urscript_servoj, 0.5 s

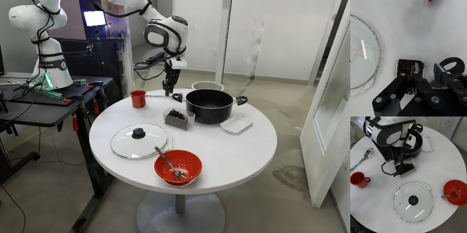R joints -17 43 14 -96 -4 128 13, 631 -27 152, -17 14 -98, 28 96 9, 31. Camera 838 -971 549, -16 86 -48, 98 19 0
servoj([-0.2971, 0.7502, 0.2425, -1.6741, -0.0650, 2.2270, 0.2260])
rq_move(163)

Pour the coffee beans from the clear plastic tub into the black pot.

servoj([-0.3311, 0.9621, 0.2138, -1.3201, -0.0512, 2.0651, 0.1826])
rq_move(162)
